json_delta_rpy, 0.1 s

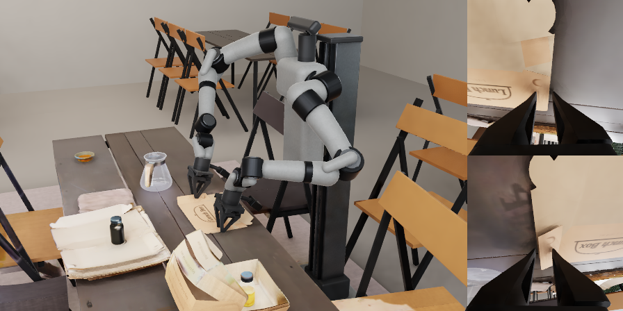R 383 -31 20, 27 12 -96, -4 99 11, 28. L 373 227 16, 27 -9 -96, -4 99 -11, 27. Camera 871 1701 821, -32 -88 -34, -94 34 0

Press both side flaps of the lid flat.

{"right": {"position": {"x": 0.3, "y": -0.4, "z": -0.3}, "grip": 0.32}, "left": {"grip": 0.31}}
